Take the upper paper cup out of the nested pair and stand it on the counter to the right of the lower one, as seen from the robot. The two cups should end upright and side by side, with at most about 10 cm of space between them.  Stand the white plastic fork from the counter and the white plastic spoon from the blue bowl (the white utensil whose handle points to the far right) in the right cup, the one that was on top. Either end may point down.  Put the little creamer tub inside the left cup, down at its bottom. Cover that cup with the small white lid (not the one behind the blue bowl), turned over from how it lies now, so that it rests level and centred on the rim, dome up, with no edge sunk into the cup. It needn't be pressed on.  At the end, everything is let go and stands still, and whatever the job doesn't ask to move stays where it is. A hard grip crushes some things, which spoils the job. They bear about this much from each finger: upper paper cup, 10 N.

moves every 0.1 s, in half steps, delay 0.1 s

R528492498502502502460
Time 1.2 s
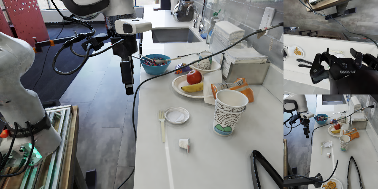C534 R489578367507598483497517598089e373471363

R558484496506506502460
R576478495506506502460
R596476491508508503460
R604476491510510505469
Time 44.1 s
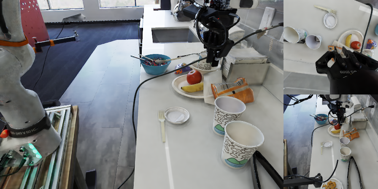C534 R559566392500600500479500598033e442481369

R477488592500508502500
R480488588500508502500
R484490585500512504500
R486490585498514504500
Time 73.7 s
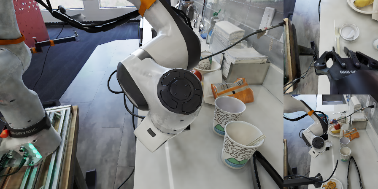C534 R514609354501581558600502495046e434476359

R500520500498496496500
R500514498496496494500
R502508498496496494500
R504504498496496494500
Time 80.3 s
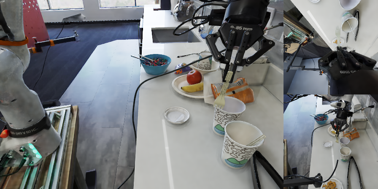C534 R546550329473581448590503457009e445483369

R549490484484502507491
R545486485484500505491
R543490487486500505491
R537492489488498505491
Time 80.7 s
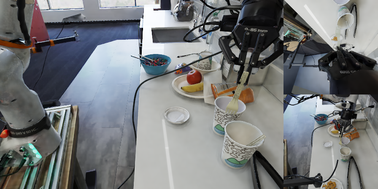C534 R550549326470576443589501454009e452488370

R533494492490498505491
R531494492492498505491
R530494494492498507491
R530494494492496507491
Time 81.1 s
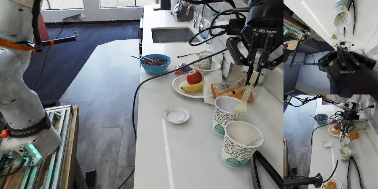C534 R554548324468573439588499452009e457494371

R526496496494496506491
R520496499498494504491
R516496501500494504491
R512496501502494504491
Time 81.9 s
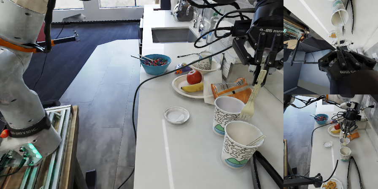C534 R556548323467571437588499452009e461497372

hold
hold
hold
hold
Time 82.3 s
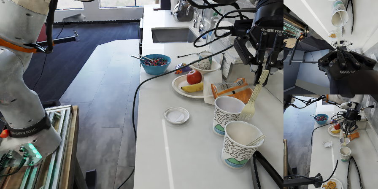C534 R557548323467570437589500454009e461498372

hold
R498524498
R496548496
R496574496
R498592496
R498602498
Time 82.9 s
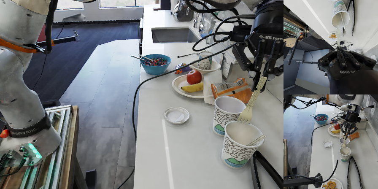C534 R556552323466570437589502455009e461498372

R496606500
R496600502502502494491
R494588506502502494491
R495574508504502494491
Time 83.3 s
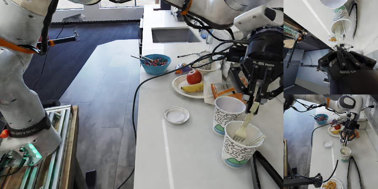C534 R557566321466568436589503455009e463500372

R497552510503502492491
R497544512505502492491
R497540512505502492491
R497540512505504492491
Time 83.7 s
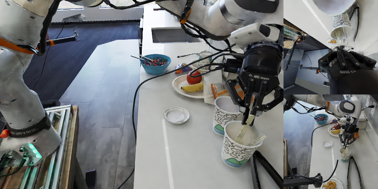C534 R556573321466568435589502455009e463501373

R495540512505504492491
R497540514505504492491
R497540514506504494491
R497540514506502494491
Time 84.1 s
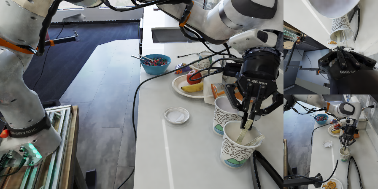C534 R556576321466568435589502455009e464502373

R497538514506502494491
R497532514505504492491
R497526514505504492491
R497522514505504492491
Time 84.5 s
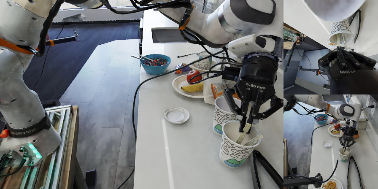C534 R556578320466567435589502455009e464502373

R497520514507504491491
R497518514507502491491
R497518514507502491491
R493514513506502494491
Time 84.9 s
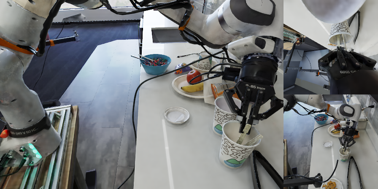C534 R557579321466568435589501455009e464502373

R491508511506502496491
R492500507
R494496502
R496494498
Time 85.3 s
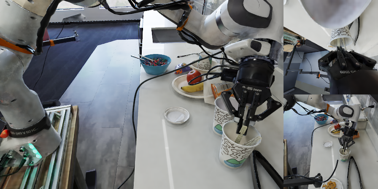C534 R556581323468570437589500454009e463501373

hold
hold
R502504500
R504504500
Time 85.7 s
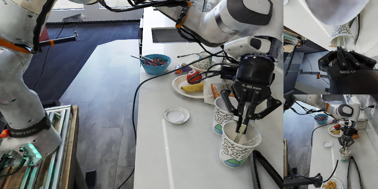C534 R555580322468571437589500454009e462500372

R504504500
R504502498
R504502498
R504502498
R504502498
R504502498
R504502498
R504500498
R504498498
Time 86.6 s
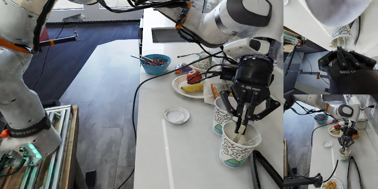C534 R555581323467571437589501454009e463500372

R504496498
R504496498
R504496498
hold
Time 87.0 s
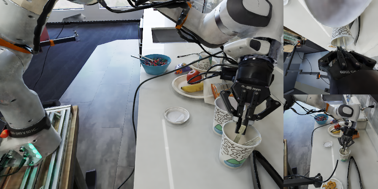C534 R556581323468571437589500454009e463500372

hold
hold
hold
hold
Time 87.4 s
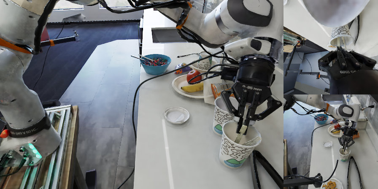C534 R556581322468571437589500454009e463500372

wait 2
R498498500500500502517
R498498500500500502517
R498498500500500502517
R498500500500500502509
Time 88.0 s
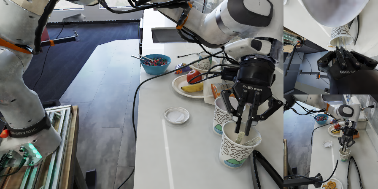C534 R556581322468571437589500454026e463500372

R496500500
hold
hold
hold
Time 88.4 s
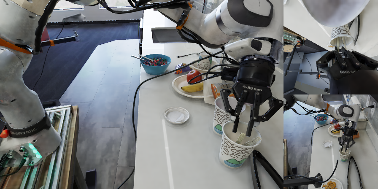C534 R556581322467571437589500454026e463501372

hold
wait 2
R509460517
R516420533
R512408551506500496540
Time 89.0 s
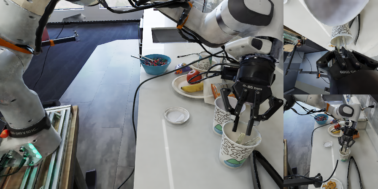C534 R556579322467570437589501454026e463500372

R505412564513500491540
R483446569525500486540
R463472567535500483540
R443494566543500481540
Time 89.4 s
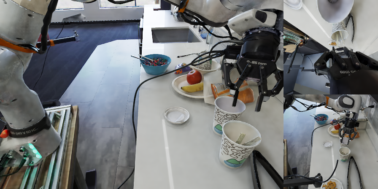C534 R558567330470575441589500454050e460497373

R431508565546498477534
R423516568550498474525
R415518572552498472516
R411518575552498472507
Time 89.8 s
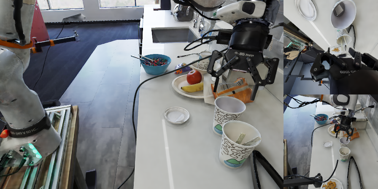C534 R553567339477588458589502454085e450487370

R409518577552498472500
R409518577550498472500
R409520577550500472500
R413522572550500472500
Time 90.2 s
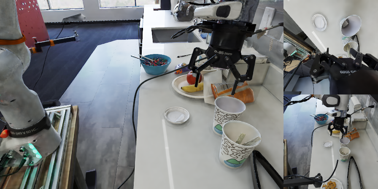C534 R543570349489598484589503455089e434476365

R417522568548500470500
R422524562548500470500
R426526557546500473500
R430532551546502473500
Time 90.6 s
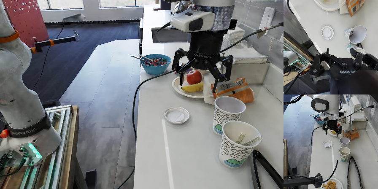C534 R536572357499600505590503456089e422471362

R435536545546502473500
R442542536546504473500
R446546530546504473500
R456552523546504473500
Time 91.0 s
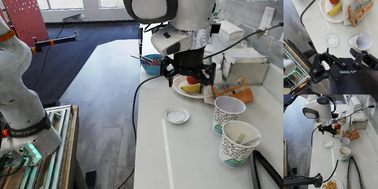C534 R531577364510595529591503458089e414469360

R461558517544504473500
R469564510544506475500
R474570506542506475500
R482572503539506479500
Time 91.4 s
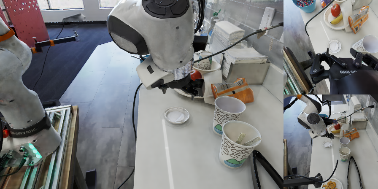C534 R527584367523582553591501458089e414469358

R484570503533504484500
R486562505527502488500
R486546503520502495500
R486538503516502497500
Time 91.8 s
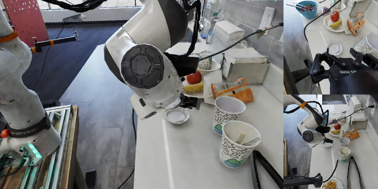C534 R527592368532569565591498458089e421471358

R488528501516502499500
R488526499516504497500
R488526495516504499500
R488530495516504499500
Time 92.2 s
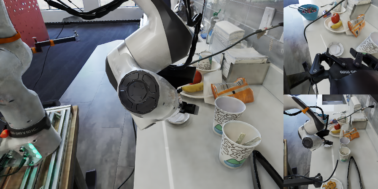C534 R527596369534563570591498459089e426472358

R488530495516504499500
R488528495512504501500
R488524495508504503500
R488518497506504504500
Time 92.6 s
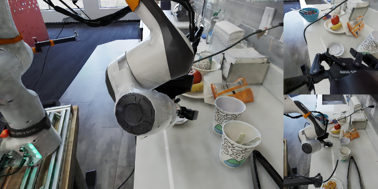C534 R527598368535557574591497459089e430474358

R488512499504504506500
R486508499504504506500
R486508497502504506500
R484508497502504506500
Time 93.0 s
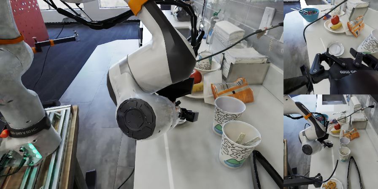C534 R527599368535556575591497459089e432475358

R484508497502504506500
R484506501502504506500
R488504503502504504500
R492500505
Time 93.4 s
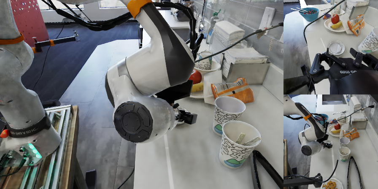C534 R526600367535556575591499458089e432475358

R498496504
R500494502
R502494502
R502494502
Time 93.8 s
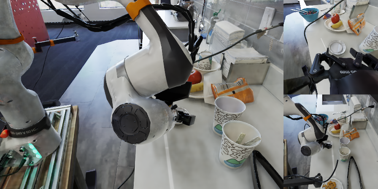C534 R525601368536556575590500457089e432475358

R502494502
R500496502
hold
hold
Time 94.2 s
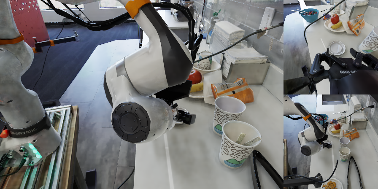C534 R525600368536556575590500457089e431475358

hold
hold
hold
hold
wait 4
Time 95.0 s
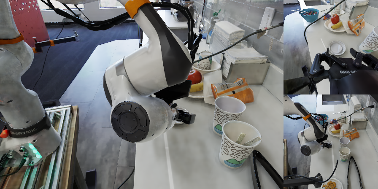C534 R525600368536556575590500457089e431475358

hold
R504522504
R506540506
R507550508
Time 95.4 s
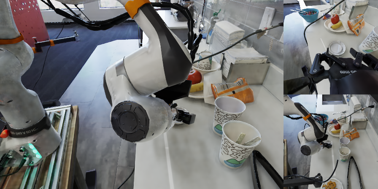C534 R525601369537556575590500456089e432475358

R509558509
R511558511
R515552511
R517540507
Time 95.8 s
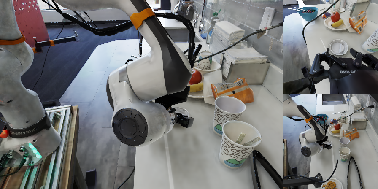C534 R525607371537556575589501455089e435477359

R521530507
R521524507
R521520509
R521520511
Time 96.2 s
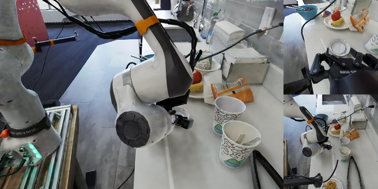C534 R526609373537556575589501455089e438478359

R521522513
R519520509
R516520505
R514518501
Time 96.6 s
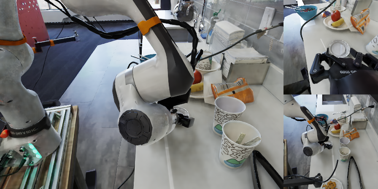C534 R527609374537555575589501455089e438478360

R512518499
R512518499
R512518499
R510516499
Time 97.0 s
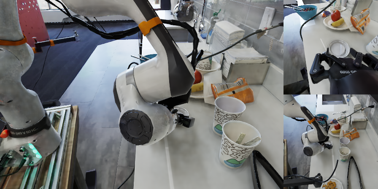C534 R528609374537555575590501456089e439479360

R508512501
R504508502
hold
hold
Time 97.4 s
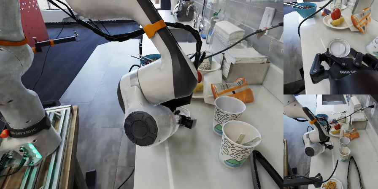C534 R529611375536556575590499457089e441480361

R496500496
R496500496
R496500496
R496500498
